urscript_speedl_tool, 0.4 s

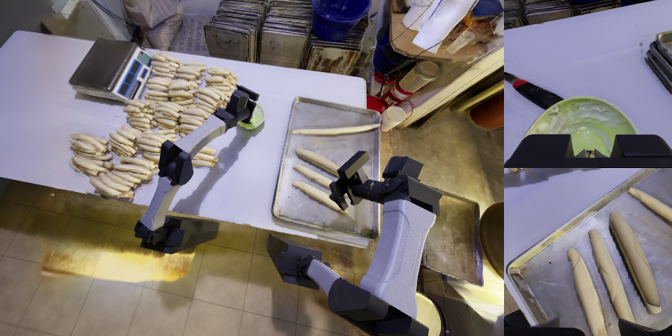R 300 601 111, -35 85 39, 77 2 64, 74. L -15 748 515, 43 61 66, 84 -1 -54, 10. Camera 794, -1 95 31, 100 1 0

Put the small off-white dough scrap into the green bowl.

speedl(in_tool([0.000, 0.000, 0.000, 0.00, 0.00, 0.00]), a=5) # right
rq_move(0) # right
speedl(in_tool([-0.025, -0.001, 0.016, 0.00, -0.05, 0.00]), a=5) # left
rq_move(234) # left
